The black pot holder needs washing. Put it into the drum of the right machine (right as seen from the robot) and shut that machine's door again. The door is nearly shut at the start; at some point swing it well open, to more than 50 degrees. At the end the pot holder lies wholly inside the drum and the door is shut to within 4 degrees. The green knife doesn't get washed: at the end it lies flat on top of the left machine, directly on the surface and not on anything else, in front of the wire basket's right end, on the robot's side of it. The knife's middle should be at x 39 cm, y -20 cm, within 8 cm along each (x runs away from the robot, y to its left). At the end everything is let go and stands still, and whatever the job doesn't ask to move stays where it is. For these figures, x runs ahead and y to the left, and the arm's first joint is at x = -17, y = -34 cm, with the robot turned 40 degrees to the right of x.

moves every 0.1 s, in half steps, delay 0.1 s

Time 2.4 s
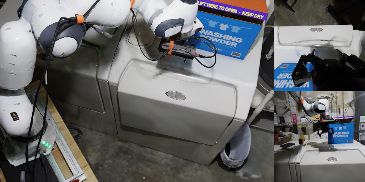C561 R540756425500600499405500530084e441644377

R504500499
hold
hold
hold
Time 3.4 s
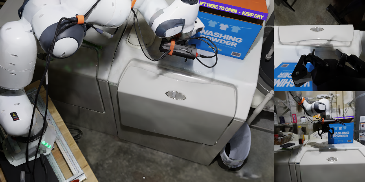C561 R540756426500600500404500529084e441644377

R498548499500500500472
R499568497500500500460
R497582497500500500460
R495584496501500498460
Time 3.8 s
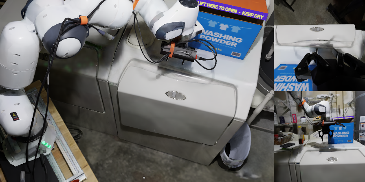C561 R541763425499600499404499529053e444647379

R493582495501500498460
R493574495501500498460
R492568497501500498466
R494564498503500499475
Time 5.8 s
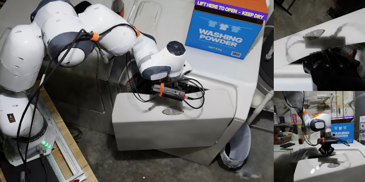C561 R531790398499600499405499530000e447647373

R457482412
R461482414
R465484413
R469484415
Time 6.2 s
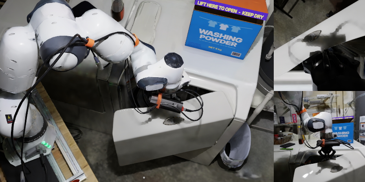C561 R528790384499600499405499530000e446644368

R472484413
R475484415
R479484416
R485484418
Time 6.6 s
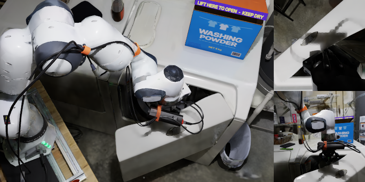C561 R527789371499600499405499530000e445643363

R489486418
R495486420
R497486420
R502486422
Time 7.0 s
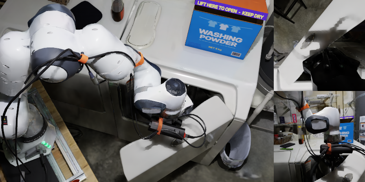C561 R528789358499600499405499530000e446642358

R508486424
R515488427
R520490431
R523492436
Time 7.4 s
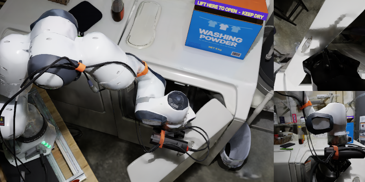C561 R530788345500600500405500530000e446642354

R523496440
R523500449
R521502452
R515502469
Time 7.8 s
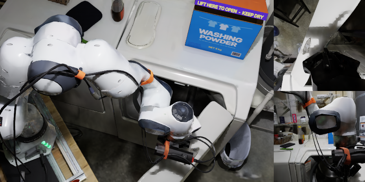C561 R534787335502600499405502530000e448644351

R508502484
R499468497
R494436506
R466400524501498504515
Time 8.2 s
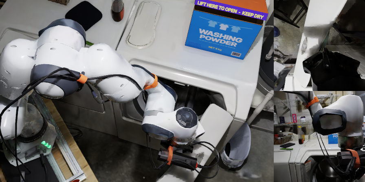C561 R537786331501600500405501530000e448643349

R439372540501498504515
R412356556499498504528
R415390548499500504519
R402392550499502504515
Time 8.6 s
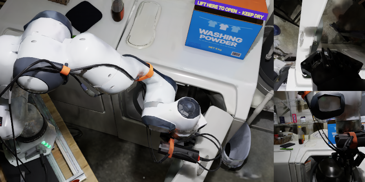C561 R534772335501600500404501528018e440638350

R393392549499502504524
R384382552497502503516
R404406542497502501515
R427438527497502501507
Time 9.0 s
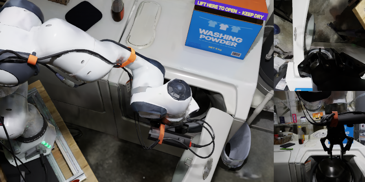C561 R525757342500600501404500528042e425630350

R445470512
R459492502
R468500501
R472500501
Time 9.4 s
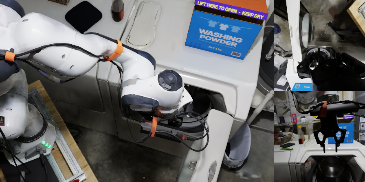C561 R520752345501600501404501528046e417627349

R478496503
R484492503
R491492501
R496494501
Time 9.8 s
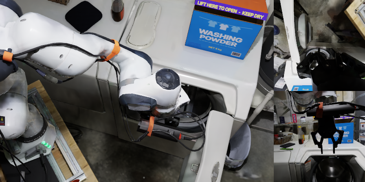C561 R517752345500600499404500529046e415626349

hold
hold
R504502499
R504502499
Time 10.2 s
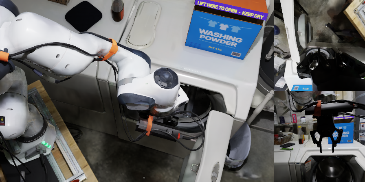C561 R516751345500600500404500529046e414626349

R504502499
R504502499
R504502499
R504502499
R504502499
R504502499
R504502499
R504502499
R504502499
R504500499
R504500499
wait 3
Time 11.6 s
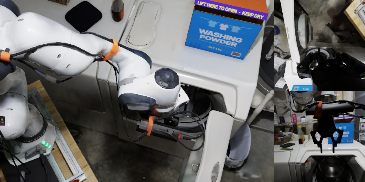C561 R517752345500600499404500529046e415626349

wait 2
R500500511500498500500e499500502
R501502539500490500500e502500507
R502504584500478500500e503500514
R498508637502464501500e506502524
R488512687502452501500e507502534
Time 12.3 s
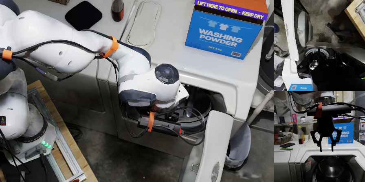C561 R517752351500600499403500524046e415626350

R472514726502440501500e506504543
R451516755503432499500e503504550
R426518773503424499500e499504557
R442514692503444499500e498504542
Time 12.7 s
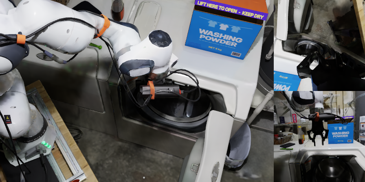C561 R512753385499600499400499494046e415627356

R422516695503442497500e495504545
R399518700505436498500e489504547
R360520726505426498500e480506555
R387516672505444498500e485504543
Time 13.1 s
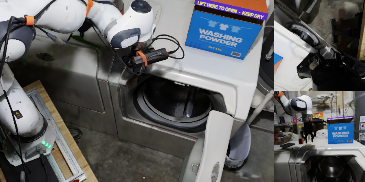C561 R494756422499600498410498457046e413627364

R367516669505442498500e478504543
R352516657504440499500e474504542
R323518662506432500500e467506544
R304518657506432500500e461506543
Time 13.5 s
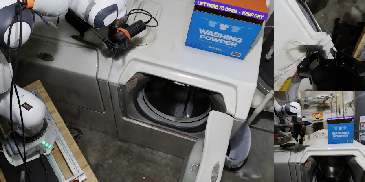C561 R474757445500600497425498434046e410628370

R309518631506438500500e461506537
R335516598506446500500e466504530
R376514568506458500500e474504520
R426510541506472500500e485502514
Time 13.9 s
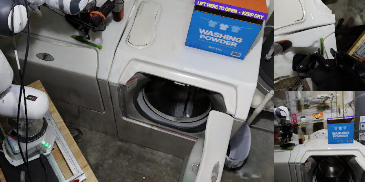C561 R443760465500600497450498413046e404628375

R469506523506486502500e494502506
R496504511506494502500
R506502508506498502500
R506502506
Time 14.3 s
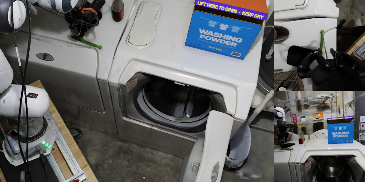C561 R436760468501600497458498409046e402629377

R504502508
R502504507
R502504505
R501504503
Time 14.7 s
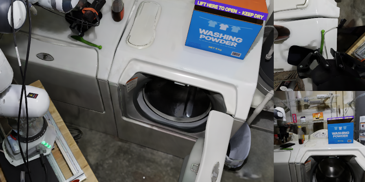C561 R436760468500600499458499409046e402629377

hold
hold
hold
R499500496
